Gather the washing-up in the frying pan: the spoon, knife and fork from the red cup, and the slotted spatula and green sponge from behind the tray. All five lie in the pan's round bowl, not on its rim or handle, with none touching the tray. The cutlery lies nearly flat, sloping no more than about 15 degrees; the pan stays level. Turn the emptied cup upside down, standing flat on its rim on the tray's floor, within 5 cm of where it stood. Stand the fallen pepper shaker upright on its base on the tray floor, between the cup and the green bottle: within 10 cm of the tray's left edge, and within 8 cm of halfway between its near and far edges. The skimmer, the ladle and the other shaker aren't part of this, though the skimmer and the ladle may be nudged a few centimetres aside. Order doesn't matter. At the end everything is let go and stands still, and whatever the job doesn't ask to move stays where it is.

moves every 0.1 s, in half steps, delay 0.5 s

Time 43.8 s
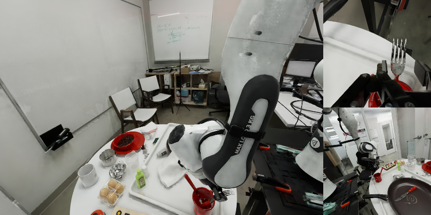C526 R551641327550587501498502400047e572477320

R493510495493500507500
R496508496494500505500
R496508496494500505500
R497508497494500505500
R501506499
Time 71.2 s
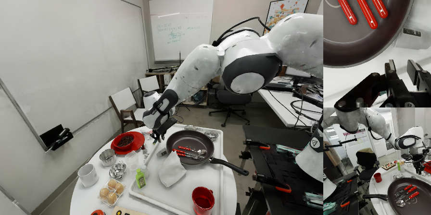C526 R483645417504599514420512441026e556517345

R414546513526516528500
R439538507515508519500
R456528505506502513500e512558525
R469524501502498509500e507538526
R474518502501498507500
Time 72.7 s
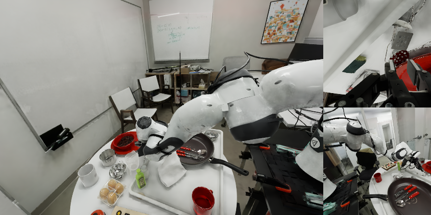C526 R457655420483586549405498470026e555545336

R506498500
R506498500
R504498499
R504498499
R504498499
R504498499
R504498499
R504498499
R503498497
R503498497
R500496497
R500496497
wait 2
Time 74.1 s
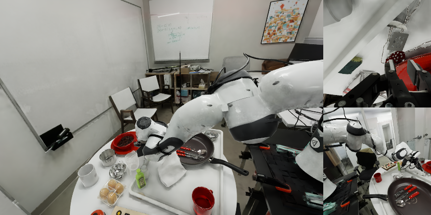C526 R457655419483586548405498470026e555545336

hold
hold
hold
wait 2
R498506510500498500523
R496512517500498500523
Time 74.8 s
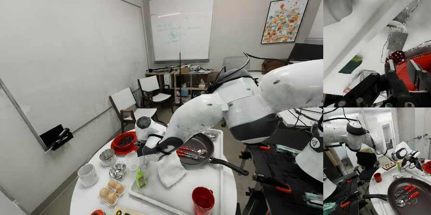C526 R457655419483586548405498470026e555545336

R495526524500496500520
R492540529500494500511
R488554525
R485564516
R485564508e532570562
R484556501e530564557
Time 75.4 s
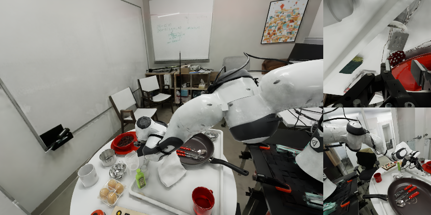C526 R457655420483586549405498470046e555546337

R484548501
R484540501500500506500
R486536499500502506500
R489536497500502506500
R490532498498502507500
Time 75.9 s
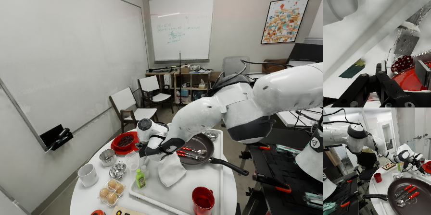C526 R458663423484586548406500467049e558551344

R492528500498502507500
R494524500
R494520500
R496520498
R497520497
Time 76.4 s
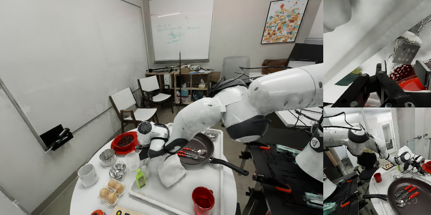C526 R456666423483586548406500467049e560555348

R499520499
R496516498
R489506497
R489502497
R493502495
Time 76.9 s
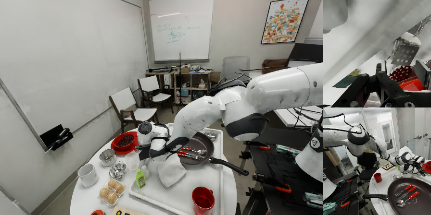C526 R457667423483586548405499467049e561557351

R499504496
R503506497
R507506499
R508506500
R506504500
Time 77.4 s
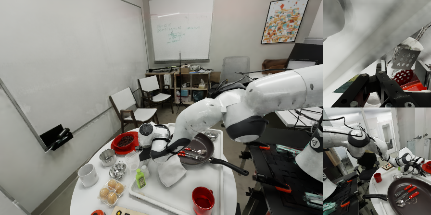C526 R455668423480586548405496468049e563559352

R506502500
R506504500
R504500499499502499460
R503496500499502499460
R504494499499502499460
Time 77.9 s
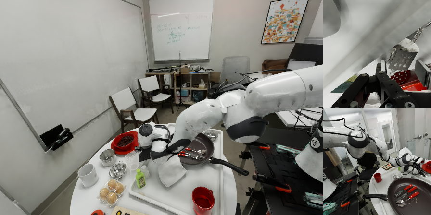C526 R455668423480585548406497467049e563560352

R503496494499500499464
R500500500500500500500
R500500500
hold
R500500500500500500514
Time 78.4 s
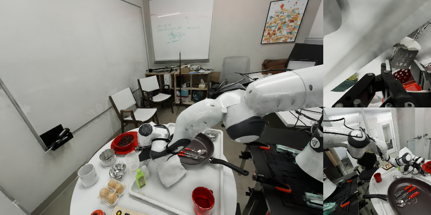C526 R455668423481585549406498467029e563560352

R501494499499502501500
R501486499
R501482499495514507493
R500478497495526513486
R500448497495526513488
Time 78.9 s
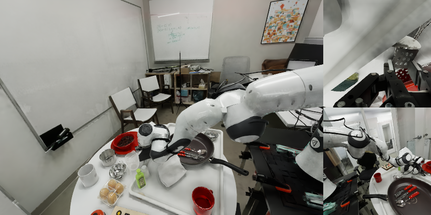C526 R455668424481585549406498467032e563560352

R500422492495522510500
R500500500500500500500
hold
hold
hold
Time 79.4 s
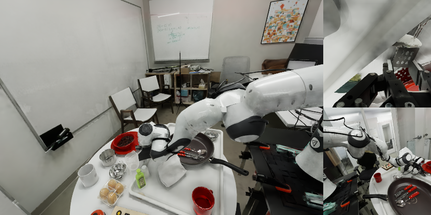C526 R456668424482585549404495472028e563559352

R496498498500498500472
R496496498500498500472
R497498500500498500473
R497498500
hold
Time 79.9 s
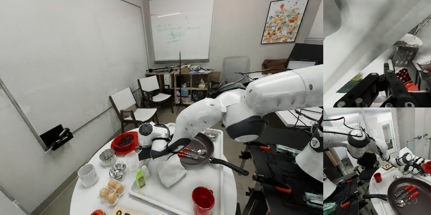C526 R456668425482585549404495473028e563559352

hold
hold
hold
hold
R497494500500502500490
R494488500500506503490
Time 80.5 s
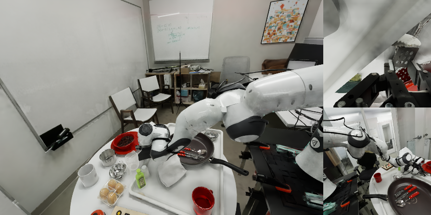C526 R456668424481585549404495473028e563560353

R493480501498514507490
R490470501498522510490
R492434500498520510490
R492400497500516506490
R520370498500498503490e437306446
R550350501500482500490e444262451
R601348498497460494490e466226474
R660364489494446487490e497206506
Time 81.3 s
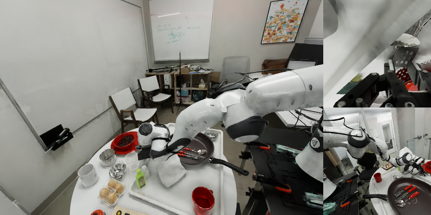C526 R456666425482585549403493478028e561554352

R723406481491436476490e531212542
R763434474489424473490e568224581
R783464464487414471490e598256619
R787484450486408472490e626288645
R776518432484408477490e641344658
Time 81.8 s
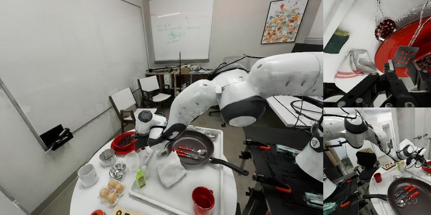C526 R452639432470581551408489462028e559532354

R742538421484410482490
R676542423488416492490
R633544438492422497490
R579554453494442503490
R536572462495460507490
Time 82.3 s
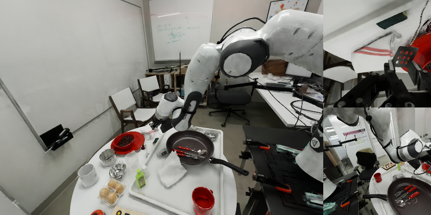C526 R489638441465586537431502428028e568510370

R496572463497476508490
R468566462498486510490
R456542467499490511490
R457520474501492510490e487534498
R464500484501494510490
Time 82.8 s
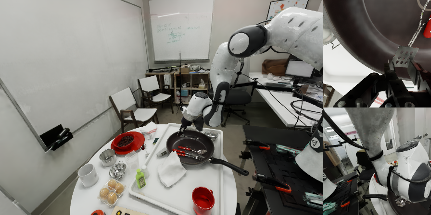C526 R521653437462591516466502406028e589508394

R470488484501496510490
R474482483500498508490
R480480483498498507490
R478480482498498507490
R480480481498498507490
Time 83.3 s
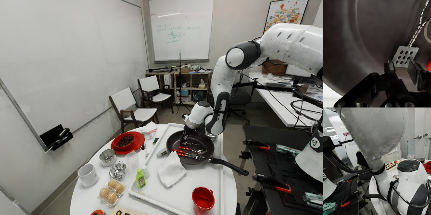C526 R521666435461591513471501404028e591519397

R480480481498498507490
R482482484498498507490
R491486487
R499488490
R505492493
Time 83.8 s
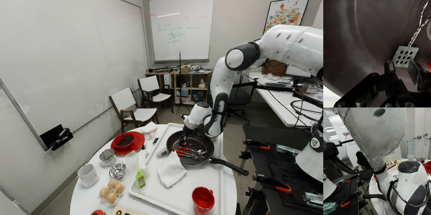C526 R520666435460591513472502404028e591520397

R506494497
R504494499
R503494500
R500494500
R500494500
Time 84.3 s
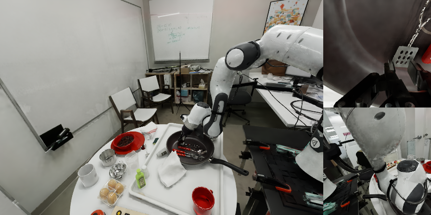C526 R517665433457589512473500404028e591520397

hold
hold
hold
hold
hold
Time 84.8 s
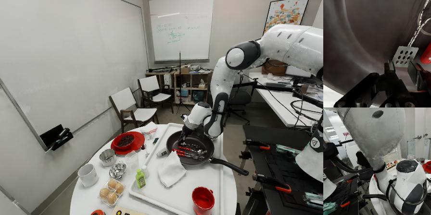C526 R517664433457589512473500404028e591520398

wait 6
R501502501500500500514
R501500501500500500513
R501500501500500500513
R501500501500500500506
hold
hold
